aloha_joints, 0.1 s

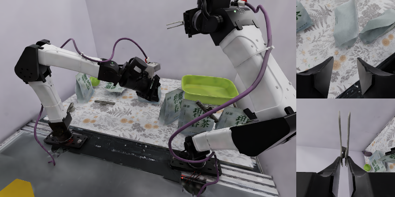R joints 33 54 90 -41 31 78, 248 -208 505, 100 4 -7, -6 -26 -96, 12. L joints -73 89 69 -17 -25 -26, 186 -96 195, 62 -57 -54, -61 -78 12, 47. Camera -365 -186 576, 80 17 -57, 20 -98 -1
[-1.271, 1.559, 1.213, -0.292, -0.430, -0.451, 0.50, 0.570, 0.935, 1.576, -0.721, 0.533, 1.364, 0.13]

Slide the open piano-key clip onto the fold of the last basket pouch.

[-1.339, 1.640, 1.301, -0.274, -0.570, -0.375, 0.51, 0.503, 0.951, 1.593, -0.618, 0.499, 1.305, 0.00]
